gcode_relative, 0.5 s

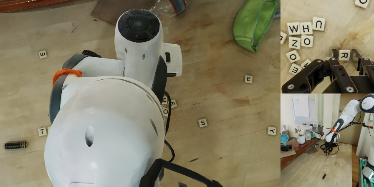R 487 -68 13, 0 0 -100, 77 63 0, 30. Camera 219 -35 893, 28 -4 -96, -13 -99 0

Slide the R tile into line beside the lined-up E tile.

G91 G1 X-0.7 Y0.1 Z0.1 A0.0 B0.0 C0.0 S0.0
